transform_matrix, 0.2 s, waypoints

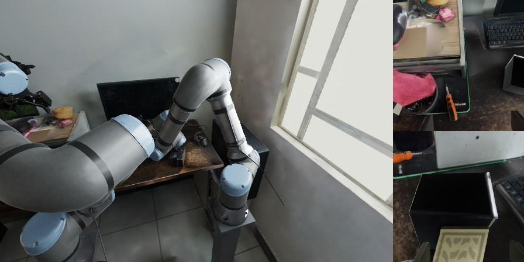R 496 78 115, 30 71 -63, 94 -33 8, 87. L 377 381 426, 47 1 -88, -2 -100 -2, 87. Camera -422 -21 760, 80 -26 -55, -31 -95 0
right matrix: 0.148 0.941 0.304 0.496 0.621 -0.328 0.712 0.078 0.770 0.083 -0.633 0.115; gripper: 0.087
left matrix: 0.883 -0.018 0.468 0.377 -0.024 -1.000 0.006 0.381 0.468 -0.016 -0.884 0.426; gripper: 0.087

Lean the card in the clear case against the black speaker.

right matrix: -0.035 0.958 0.285 0.503 0.787 -0.149 0.598 0.082 0.615 0.245 -0.749 0.121; gripper: 0.088
left gripper: 0.088
